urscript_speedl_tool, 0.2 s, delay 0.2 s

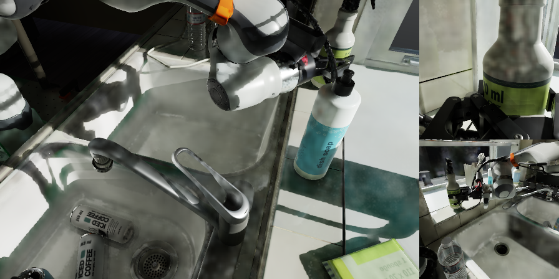R 312 339 625, 85 1 53, 53 0 -85, 67. Camera 515, 1 71 70, 100 -1 0

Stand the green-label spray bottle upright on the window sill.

speedl(in_tool([-0.031, 0.000, 0.001, 0.00, 0.00, 0.00]), a=5)
rq_move(177)
